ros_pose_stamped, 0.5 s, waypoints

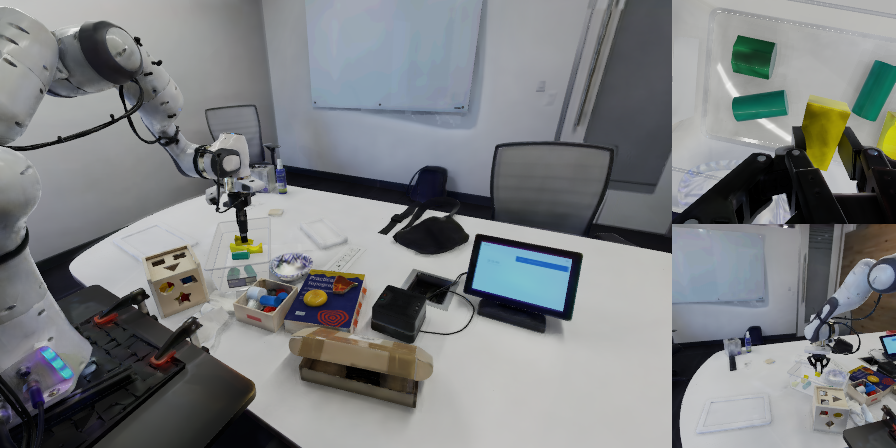R 603 159 122, -13 -5 -99, 63 77 -12, 30. Camera -60 -638 660, 75 48 -45, 52 -85 -4
pose: {position: {x: 0.6031, y: 0.1588, z: 0.1221}, orientation: {x: -0.336, y: -0.939, z: 0.046, w: 0.053}}
gripper: {position: 0.0296}

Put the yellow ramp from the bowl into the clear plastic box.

pose: {position: {x: 0.5883, y: 0.1810, z: 0.0585}, orientation: {x: -0.248, y: -0.966, z: 0.055, w: 0.042}}
gripper: {position: 0.0000}
